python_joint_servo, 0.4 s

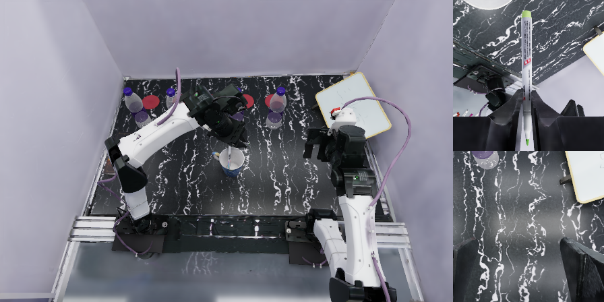R joints 1 37 51 -45 -1 1, 226 -298 248, 86 2 -51, 2 -100 0, 91. L joints -54 104 115 -81 -1 -114, 214 -42 259, 21 -28 -94, 83 -46 33, 9. Camera -214 -38 958, 49 5 -87, 6 -100 -3
right.servo_j([0.019, 0.652, 0.884, -0.780, -0.016, 0.025])
right.gripper.move(0.091)
left.servo_j([-0.943, 1.820, 2.012, -1.420, -0.012, -1.990])
left.gripper.move(0.009)

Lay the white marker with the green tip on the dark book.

left.servo_j([-0.837, 1.647, 1.914, -1.524, -0.108, -1.915])
left.gripper.move(0.000)
